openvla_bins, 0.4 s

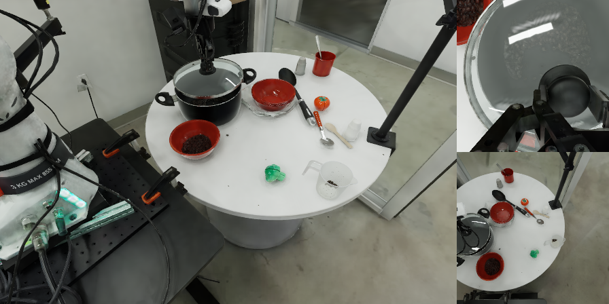R -72 -294 801, 4 66 75, -36 -69 62, 47. Camera 594, -4 -65 -75

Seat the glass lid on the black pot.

125 135 134 121 122 134 18
